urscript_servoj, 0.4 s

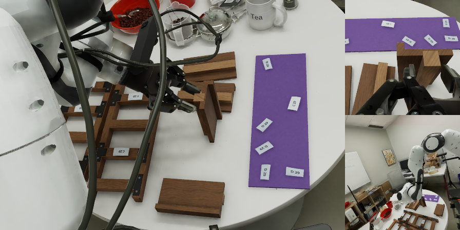R joints -1 39 4 -112 -52 113 -29, 505 -136 128, -28 -71 -65, -94 35 1, 43. Camera -84 -175 853, 61 10 -79, -15 -96 -23
servoj([-0.0258, 0.6751, 0.0696, -1.9550, -0.9135, 1.9774, -0.4991])
rq_move(130)

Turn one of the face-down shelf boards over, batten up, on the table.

servoj([-0.0244, 0.6541, 0.0629, -1.9918, -0.9282, 2.0102, -0.4841])
rq_move(243)
